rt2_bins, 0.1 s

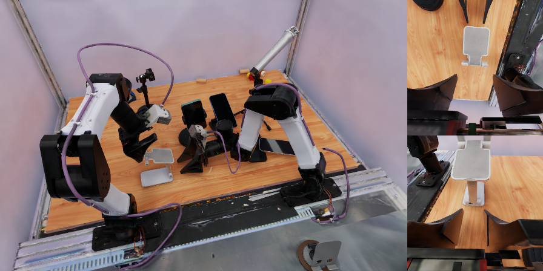R 195 102 40, -9 99 -9, 100 9 -1, 46. L 186 231 172, 3 -37 -93, -100 -9 0, 85. Camera -403 163 779, 69 -16 -70, -23 -97 0

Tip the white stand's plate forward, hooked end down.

0 128 128 128 128 128 128 117 128 128 128 128 128 128 0
